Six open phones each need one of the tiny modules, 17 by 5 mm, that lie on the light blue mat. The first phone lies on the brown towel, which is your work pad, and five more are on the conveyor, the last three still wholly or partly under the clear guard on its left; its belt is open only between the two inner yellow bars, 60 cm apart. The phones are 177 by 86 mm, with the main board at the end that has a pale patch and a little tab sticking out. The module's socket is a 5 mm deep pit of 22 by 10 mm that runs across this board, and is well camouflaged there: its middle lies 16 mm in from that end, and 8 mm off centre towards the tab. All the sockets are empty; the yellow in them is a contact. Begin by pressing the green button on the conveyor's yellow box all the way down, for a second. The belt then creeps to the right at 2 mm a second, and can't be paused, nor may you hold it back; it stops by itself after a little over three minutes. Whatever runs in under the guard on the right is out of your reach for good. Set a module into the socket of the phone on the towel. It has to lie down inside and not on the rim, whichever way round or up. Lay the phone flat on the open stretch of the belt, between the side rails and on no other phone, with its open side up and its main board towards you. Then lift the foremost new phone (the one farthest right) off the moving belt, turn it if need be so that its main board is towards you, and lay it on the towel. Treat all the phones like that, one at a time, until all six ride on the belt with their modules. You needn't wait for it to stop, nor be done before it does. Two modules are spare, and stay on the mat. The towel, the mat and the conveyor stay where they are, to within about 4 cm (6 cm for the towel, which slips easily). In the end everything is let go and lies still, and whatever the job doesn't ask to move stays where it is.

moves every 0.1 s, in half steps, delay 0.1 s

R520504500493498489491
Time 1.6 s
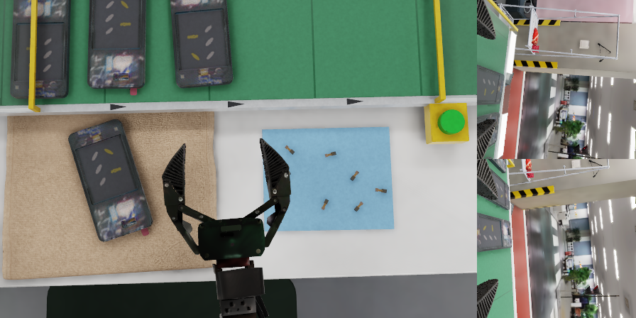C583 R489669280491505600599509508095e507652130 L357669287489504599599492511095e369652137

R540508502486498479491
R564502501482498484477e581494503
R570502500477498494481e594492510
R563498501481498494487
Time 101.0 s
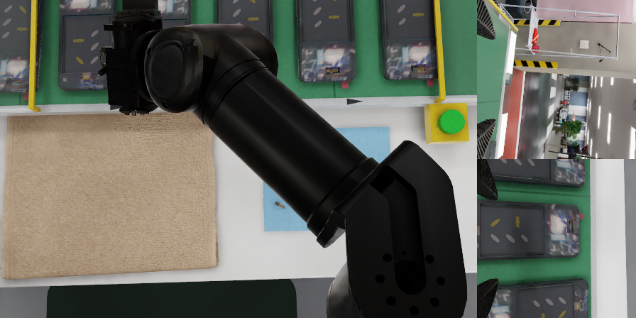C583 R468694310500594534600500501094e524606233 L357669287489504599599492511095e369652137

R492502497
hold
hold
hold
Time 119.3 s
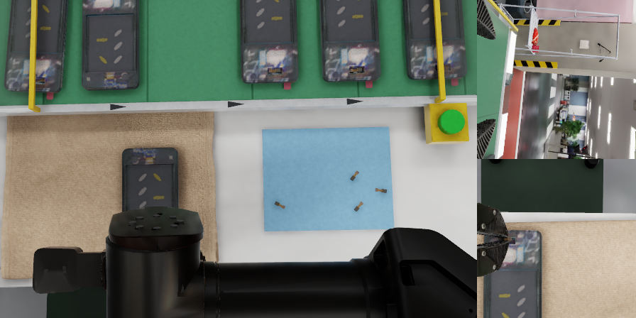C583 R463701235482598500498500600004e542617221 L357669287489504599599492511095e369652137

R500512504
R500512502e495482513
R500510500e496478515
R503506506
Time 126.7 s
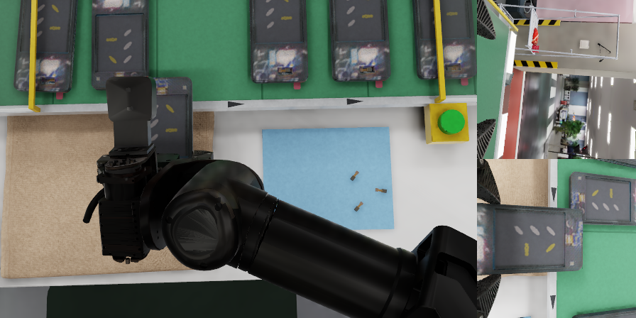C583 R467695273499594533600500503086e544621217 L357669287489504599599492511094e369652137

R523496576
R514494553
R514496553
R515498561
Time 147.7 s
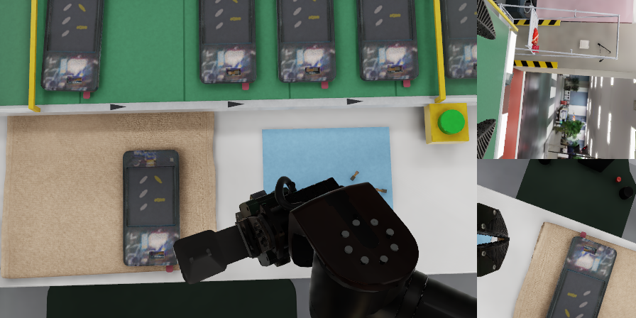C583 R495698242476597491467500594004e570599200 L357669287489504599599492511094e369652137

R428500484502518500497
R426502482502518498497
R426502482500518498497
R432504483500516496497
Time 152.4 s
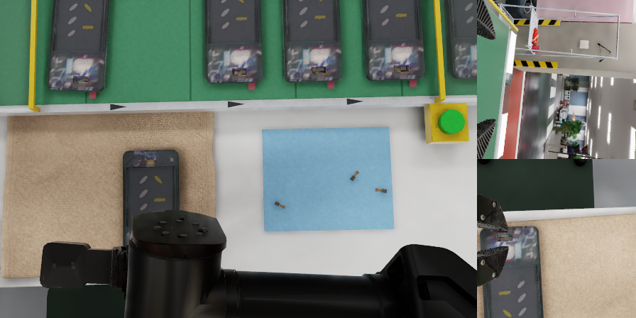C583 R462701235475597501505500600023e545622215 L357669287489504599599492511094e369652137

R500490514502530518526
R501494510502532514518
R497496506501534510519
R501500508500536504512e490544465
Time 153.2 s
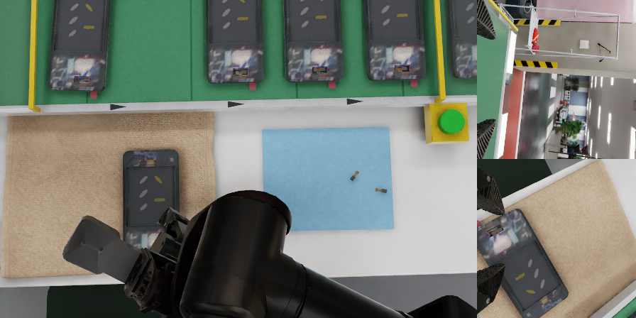C583 R461699240468593520551499586065e546636200 L357669287489504599599492511094e369652137

R499504506496538500514e511496495
R501504506498538500510e522484502
R509508507500538498513
R502506500498536500510
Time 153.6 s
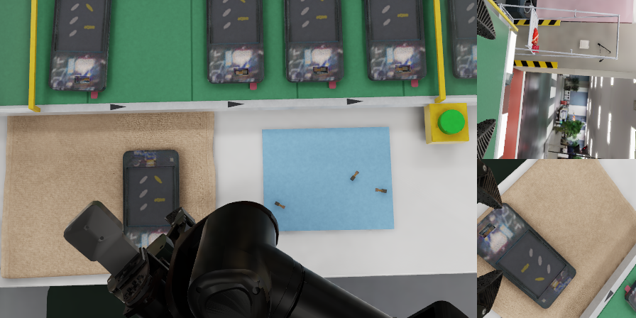C583 R461699242474592528573500568080e545639197 L357669287489504599599492511094e369652137

R500506500498536500511
R496504502500536500508
R496506502498536500506e492512487
R496506502498536502500e493508491
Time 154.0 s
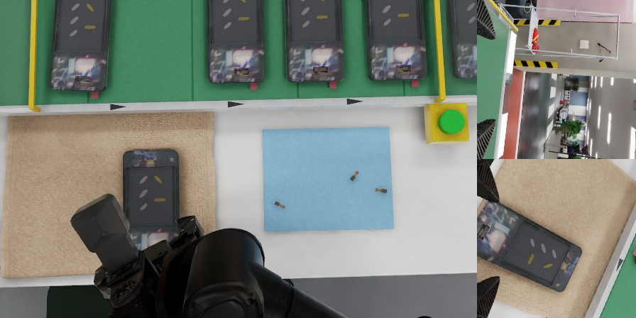C583 R461700243483593534589500545091e544643192 L357669287489504599599492511094e369652137

R498508504500536500500
R498512502500536500500
R494512501498534500500
R498510504498532500500e498494514
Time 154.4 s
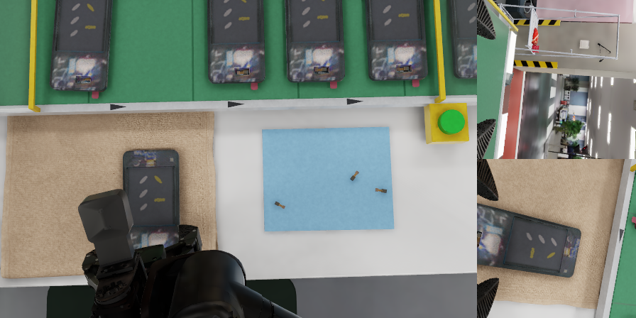C583 R460701245492593537598500520093e541645190 L357669287489504599599492511094e369652137

R498510504500526500500e515474541
R504508504500518498500
R502504500500508498500
R504502502
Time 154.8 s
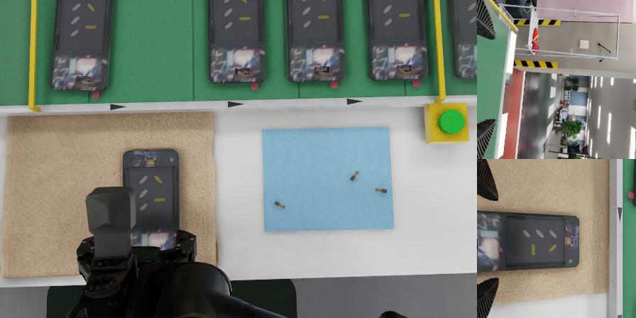C583 R460703245498593537600501503093e541643194 L357669287489504599599492511094e369652137

R504502500
hold
hold
hold
hold
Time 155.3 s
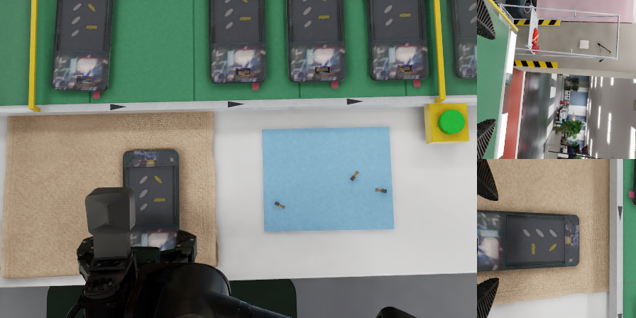C583 R460703245499593537600500502093e542642195 L357669287489504599599492511094e369652137

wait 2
R503512506
R503524510
R504534514
R502536514
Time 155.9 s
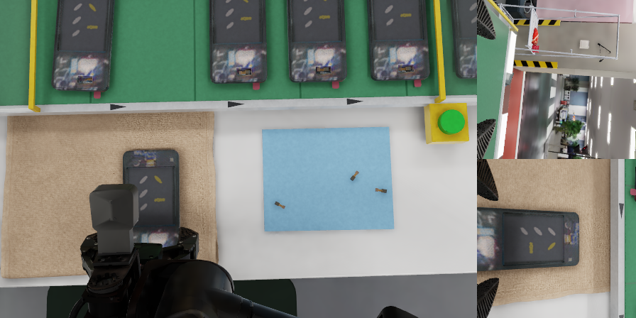C583 R461706247499593537600500502093e542642196 L357669287489504599599492511094e369652137

R499530510e499494512
R499522508e500492514
R501510506500498500476
R500504502500500500476
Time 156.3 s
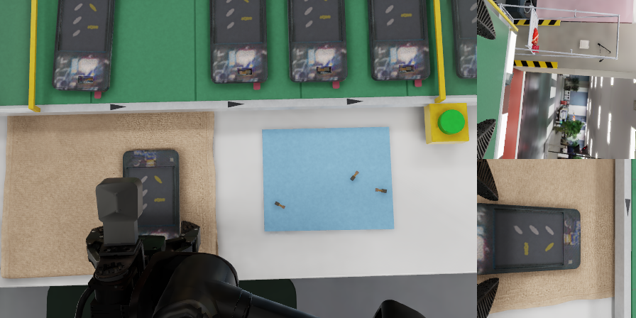C583 R461711249499593537600500502092e541641197 L357669287489504599599492511094e369652137

R500502500500500500480
R500502500500500500484
R500500500500500500484
R500500500500500500484
R500478500
R500456500
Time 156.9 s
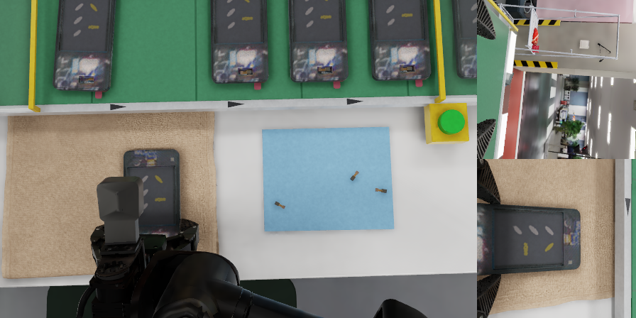C583 R461711249499593537600500502086e542641198 L357669287489504599599492511094e369652137

R498432516
R499422528
R502438554
R504460568e500460550
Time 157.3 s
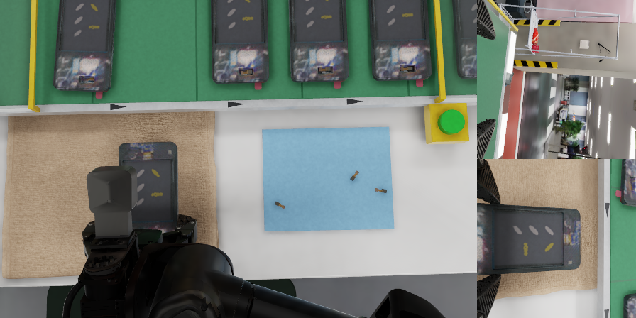C583 R461699252499593536600500503086e542638202 L357669287489504599599492511094e369652137

R505476560e501460546
R507486564
R508496568
R507496578
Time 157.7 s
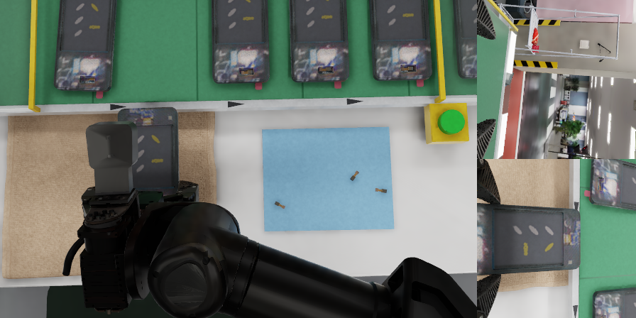C583 R462695264499593537600500503086e542631210 L357669287489504599599492511094e369652137

R504494552
R504494552e492468533
R501496562e488462538
R509494580
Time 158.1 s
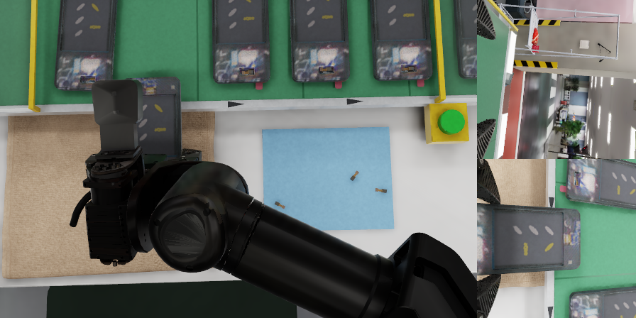C583 R463695276498593537600501503086e540627215 L357669287489504599599492511094e369652137

R506496550
R506496550
R501498562
R507494578
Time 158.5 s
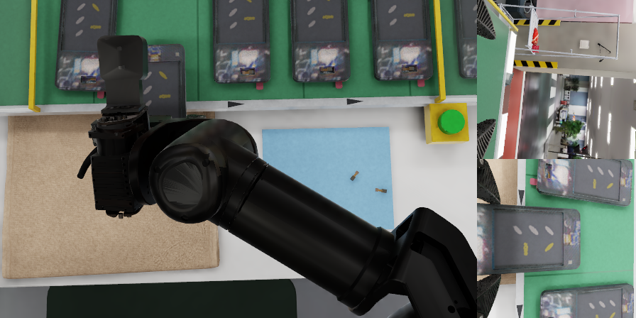C583 R464695287499593537600500503086e536622221 L357669287489504599599492511094e369652137

R506496552
R506498552
R503502562
R506500574
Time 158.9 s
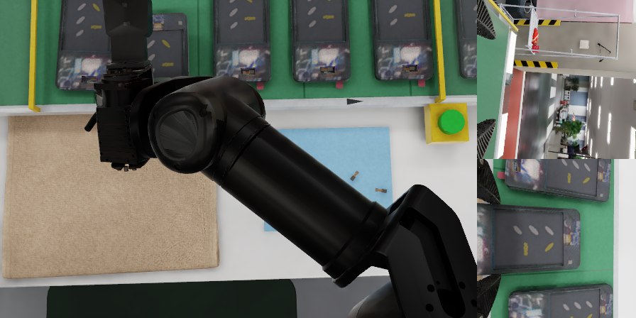C583 R465695299498593537600501503086e530618225 L357669287489504599599492511094e369652137

R508498549
R504506538
R502514538
R504512538
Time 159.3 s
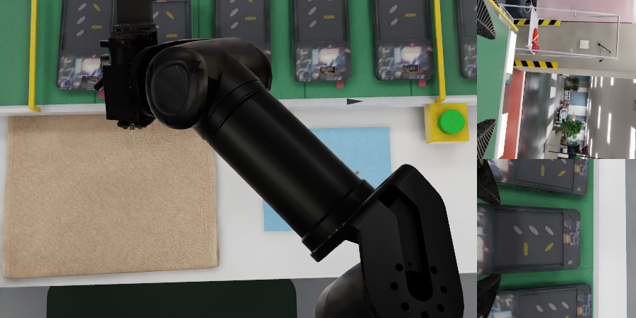C583 R466696310498593537600501503086e523615230 L357669287489504599599492511094e369652137

R504508532
R502504520
R499508512
R499512510
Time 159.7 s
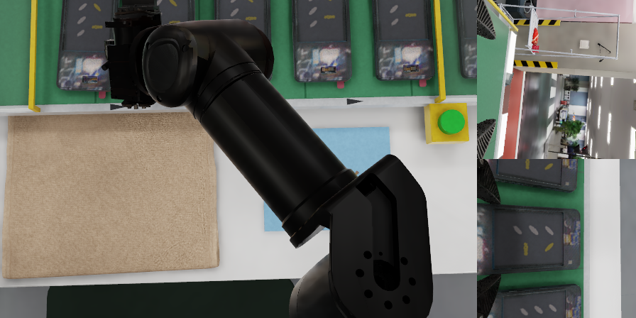C583 R467699315499593537600500502086e518613232 L357669287489504599599492511094e369652137

R497512508
R499510508
R499508506
R498508504
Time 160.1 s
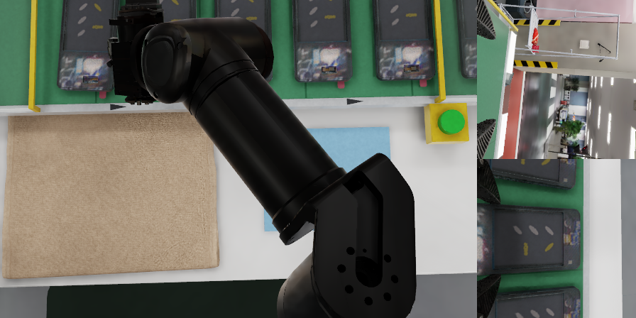C583 R467701316499593537600500502086e515613232 L357669287489504599599492511094e369652137

R496508502
R496504500500500500514
R496502500500500500509
R496500500500500500508
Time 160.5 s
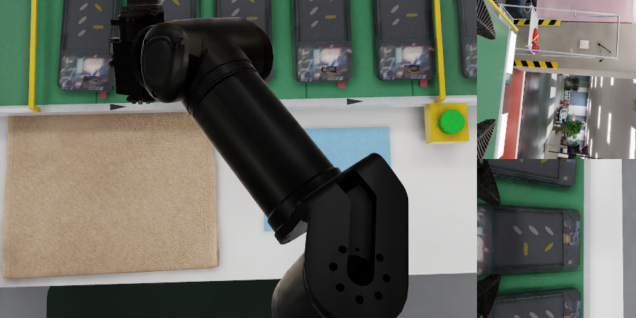C583 R467703317499593537600500502088e514613232 L357669287489504599599492511094e369652137

R498500500500500500505
hold
hold
hold
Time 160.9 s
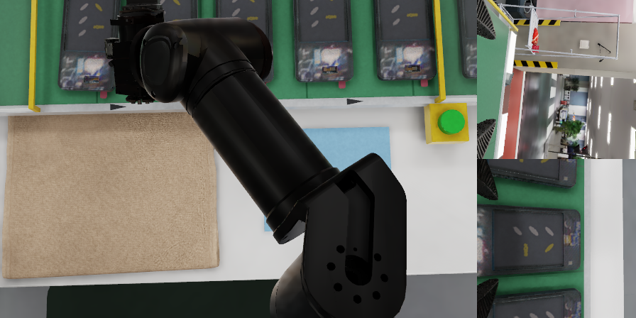C583 R467703317499593537600500502094e514613232 L357669287489504599599492511094e369652137

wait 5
R497484494
R492470487
R474464485504502502500
R458466483506502501500
R437478481506500501500
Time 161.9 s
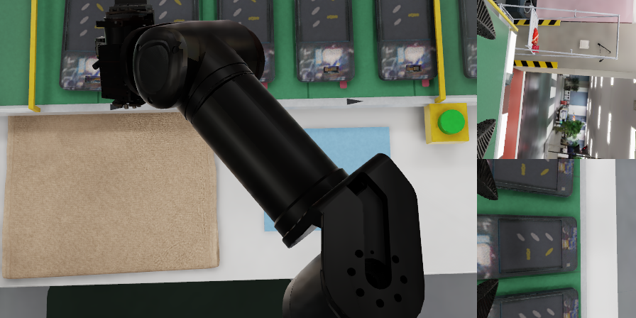C583 R464697315500592539600499500094e516613232 L357669287489504599599492511094e369652137

R428488486506502501500
R438496487
R449498492504502502500
R459500496506504499500
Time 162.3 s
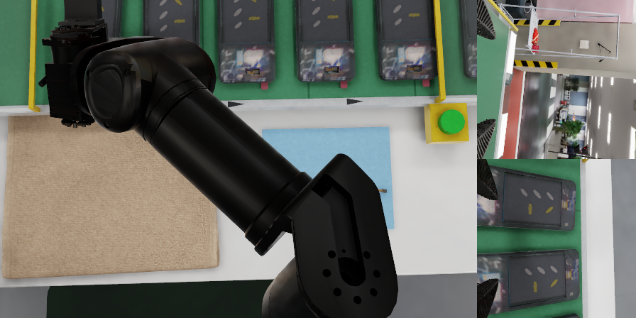C583 R452694313500590543600500499094e512615231 L357669287489504599599492511094e369652137

R459504493
R467504494502500500500
R482502498
R485502496502502500500
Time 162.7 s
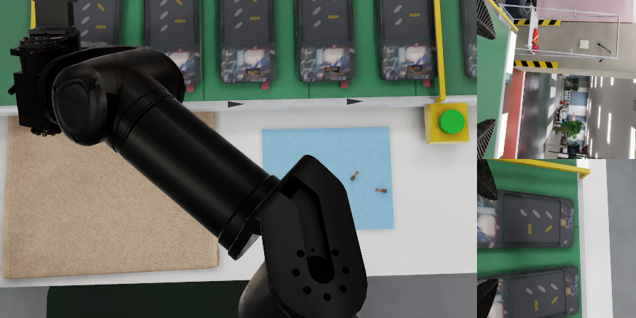C583 R444694312501589545600500498094e507616231 L357669287489504599599492511094e369652137

R486502498
R485504496
R486502498502500500500
R488502499
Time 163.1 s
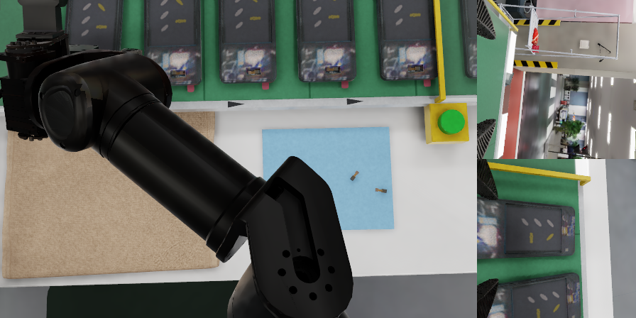C583 R441694312501589546600501497094e504617231 L357669287489504599599492511094e369652137

R485504496
R492502497
hold
hold
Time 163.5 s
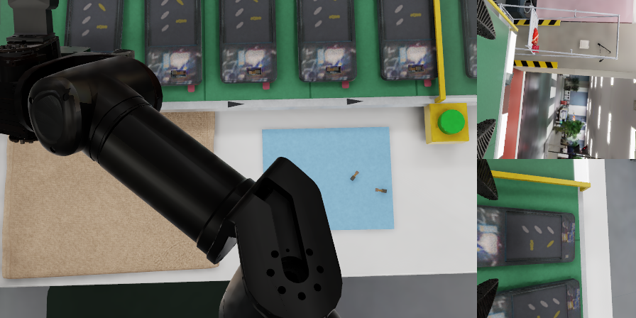C583 R439694311501588547600501497094e502617230 L357669287489504599599492511094e369652137

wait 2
R501512506
R499524510
R497532512
R500534516
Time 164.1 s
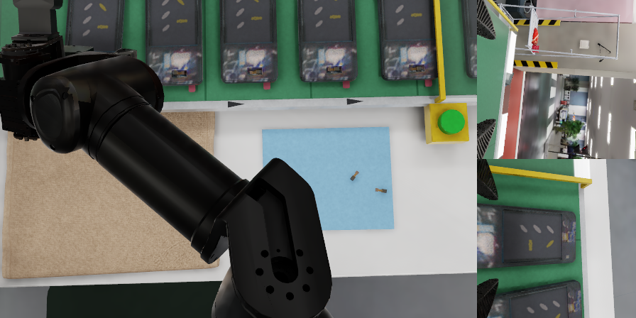C583 R439698313501588547600501497094e500617230 L357669287489504599599492511094e369652137

R502526514
R503518510
R499508506502502500475
R500502504502500498475
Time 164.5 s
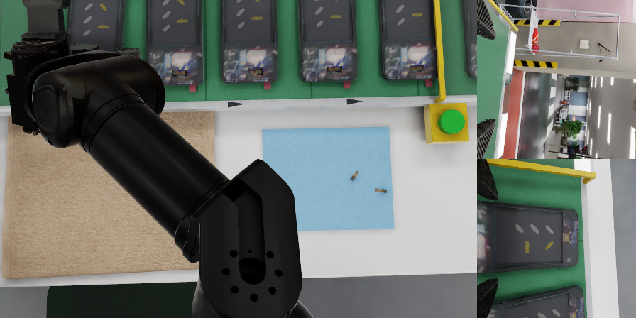C583 R439703315501588547600501496093e496616230 L357669287489504599599492511094e369652137

R498500500500498498478
R498498500500500500484
R498498500500500500484
R498498500500500500484
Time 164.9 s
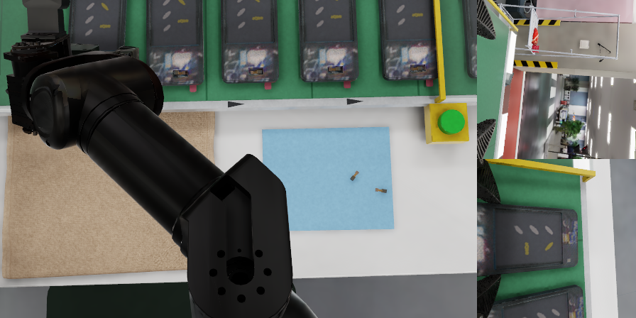C583 R439703315502588547600500496086e496614231 L357669287489504599599492511094e369652137

R499482494
R501466488
R508454467
R514454446500498502490
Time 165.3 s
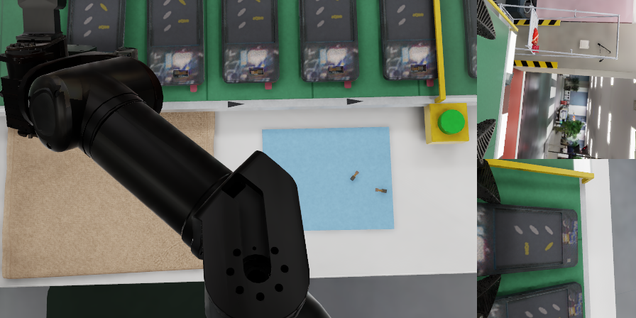C583 R440699313503588547600499496086e501614231 L357669287489504599599492511094e369652137

R514472430
R512484426
R514492424498496502490
R505494453
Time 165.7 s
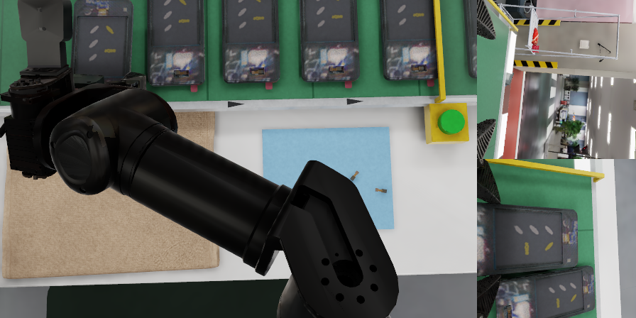C583 R445693301502588547600499497086e516618229 L357669287489504599599492511094e369652137

R509498455
R517498440
R522504425498496500490
R509502451
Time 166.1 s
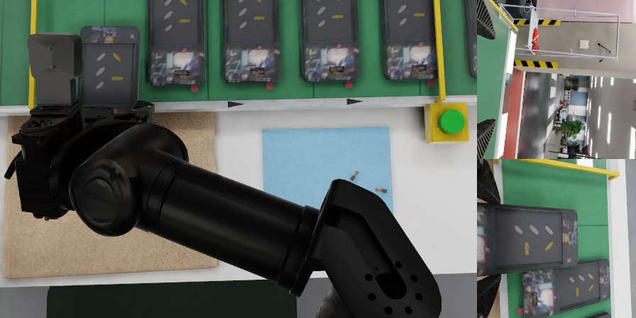C583 R448692290501588547600500498086e524621226 L357669287489504599599492511094e369652137

R511504453
R517506438
R522512423
R510508447e529496491
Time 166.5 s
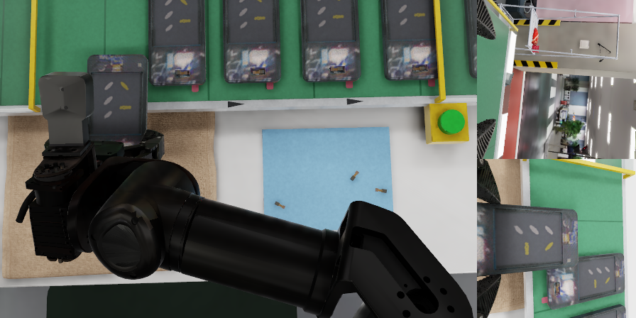C583 R451692279501588548600500499086e531623222 L357669287489504599599492511094e369652137

R512506448498496500490e527492493
R517502440
R524508425
R512508446
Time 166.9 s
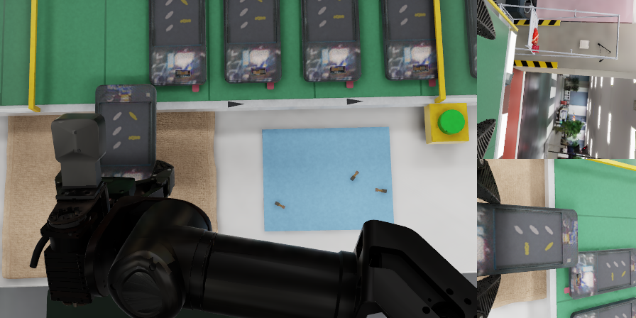C583 R455693268500588548600500500086e537624219 L357669287489504599599492511094e369652137

R512516448
R517520440500498500490e526500483
R520528429e526498483
R514534446
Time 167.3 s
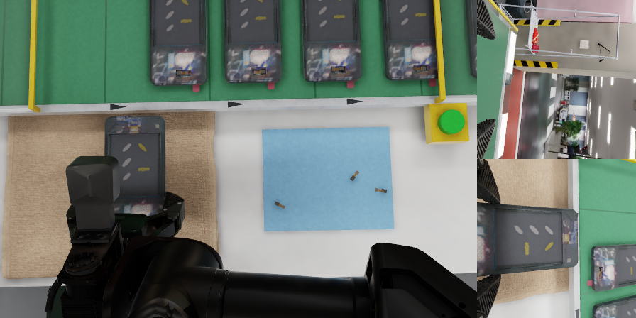C583 R458696258500588548600500501086e542625215 L357669287489504599599492511094e369652137

R510540461
R510542465
R508528477
R505524487
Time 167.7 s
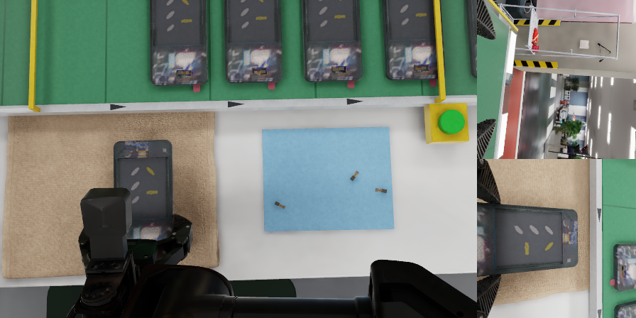C583 R459702251499588548600500502086e544627212 L357669287489504599599492511094e369652137

R503526494
R503526494e498496504
R501522494e497494508
R502518496
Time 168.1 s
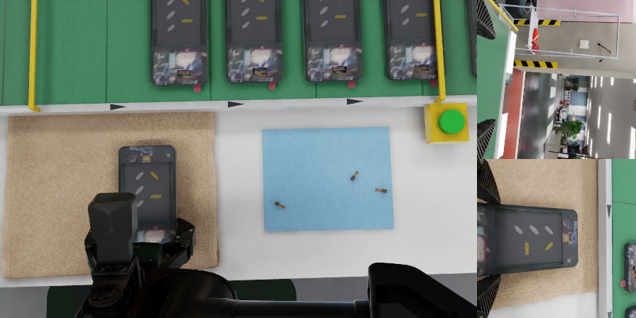C583 R460706250499588548600500501086e544628211 L357669287489504599599492511094e369652137

R502514496
R502514496
R499518494
R501516494
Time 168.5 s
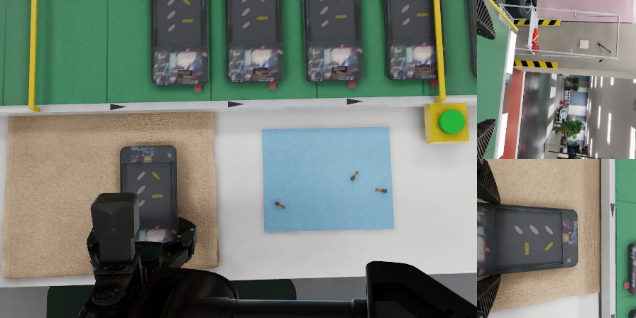C583 R460709250499588548600500501086e543628212 L357669287489504599599492511094e369652137

R499510494498498500514
R502506496498498500509
R502504496498500500507
R504504498498500498505
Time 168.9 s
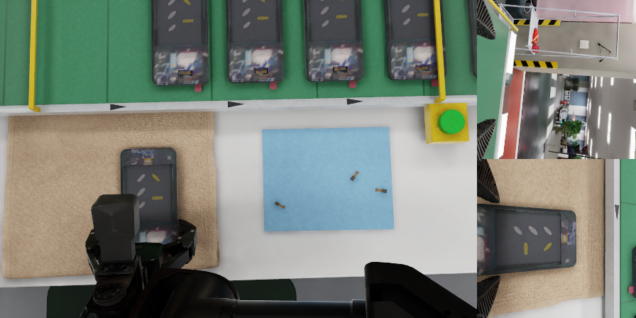C583 R460710250498588547600501502091e543628211 L357669287489504599599492511094e369652137

R504504498
R504502498
R502502496
hold
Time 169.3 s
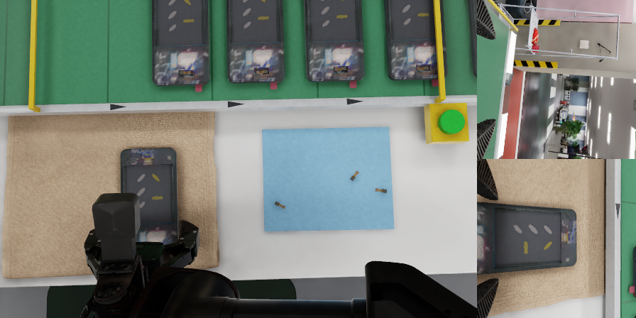C583 R460710250499588547600500502094e543628212 L357669287489504599599492511094e369652137

hold
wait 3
R504486500500498500500
R508470501498494500500
R523460504494486501500
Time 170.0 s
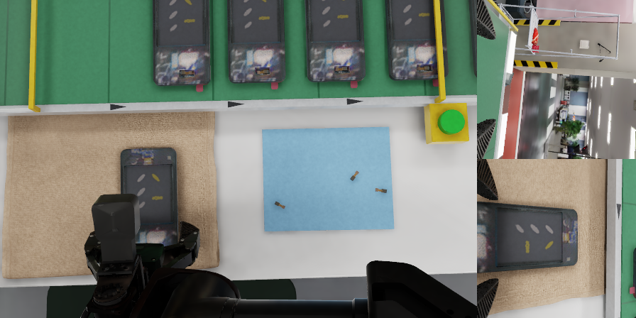C583 R461709249499589546600500504094e545626212 L357669287489504599599492511094e369652137

R533454508492480501500
R548458513492474499500
R552462512490468499500
R560470513490466497491
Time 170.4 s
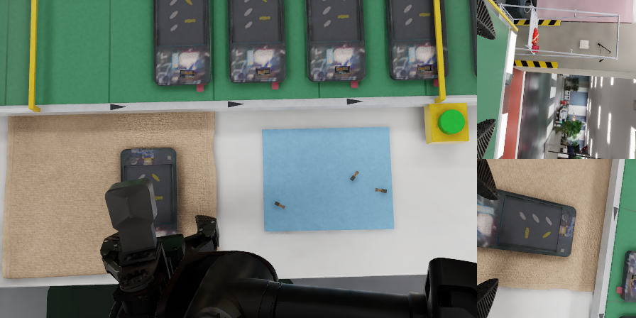C583 R468702249492592538598500521094e554616212 L357669287489504599599492511094e369652137

R560474515492466497491
R562484515494466497476
R564490515496466496479
R568496515497466494465
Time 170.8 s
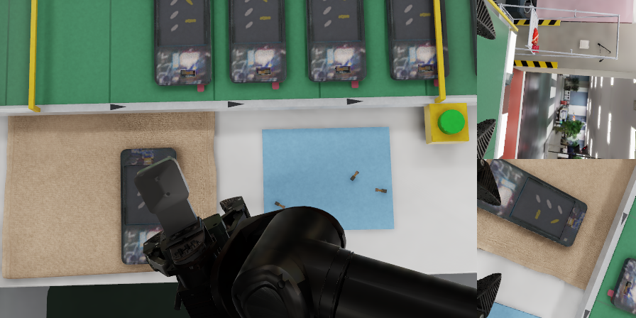C583 R479698250484595528589501546080e562603210 L357669287489504599599492511094e369652137

R568498513497466494474
R566502513497466494467
R566504511495466494478
R565510509495466494478
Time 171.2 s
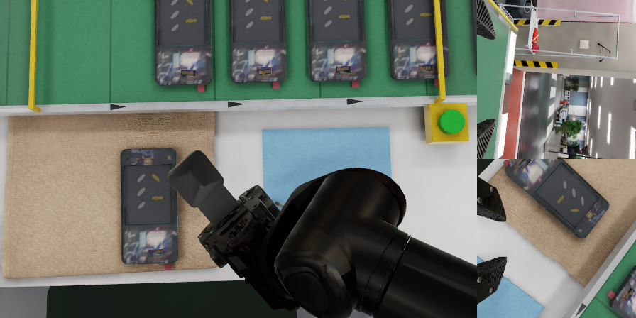C583 R492698251480596521573500568043e567597207 L357669287489504599599492511094e369652137

R559514509495470492487
R541510506495482494492
R529510505497486494500
R528514503497484494500
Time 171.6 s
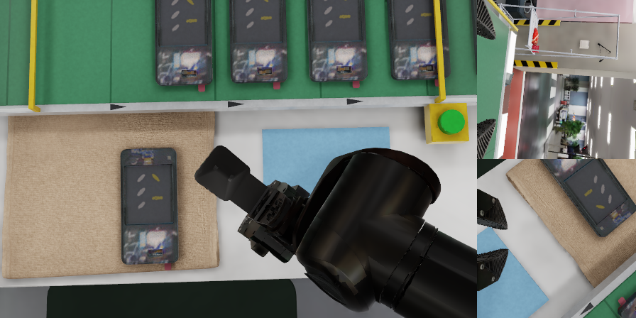C583 R501700253481597514559500581026e568594206 L357669287489504599599492511094e369652137

R526514501497486494500e502506498
R522510502498490496500e502508498
R514508500498494498500
R514508502498494498500
